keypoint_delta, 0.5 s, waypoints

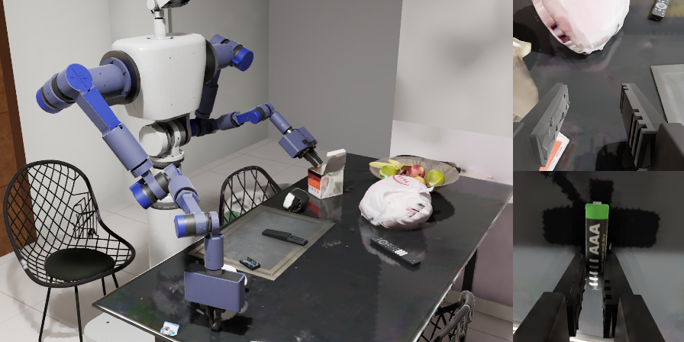R -106 869 1249, -1 100 0, 93 1 -37, 9. L 229 721 2069, 65 62 -44, -57 1 -82, 30. Camera 891, 0 34 94, 100 0 0

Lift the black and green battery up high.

R501468500511500495495499501 L500499498497500495502500503
